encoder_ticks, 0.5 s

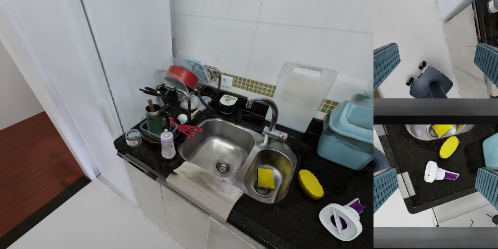R joints 51 -4 -110 101 123 -20, 349 -499 426, 30 1 -96, 61 -77 18, 84. L joints -54 -3 -110 78 -124 119, 355 495 425, 31 0 -95, 62 -76 20, 84. Torso joints 378. Base. Head 0 39. Camera 106 -1 721, 77 1 -63, 0 -100 -1
2632,2005,801,3197,3442,1816,84,1437,2011,795,2935,636,3401,84,378,0,0,2048,2048,2494

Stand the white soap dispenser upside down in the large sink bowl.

2632,2005,801,3197,3442,1816,84,1437,2011,795,2935,636,3401,84,378,21,-15,2078,2048,2494
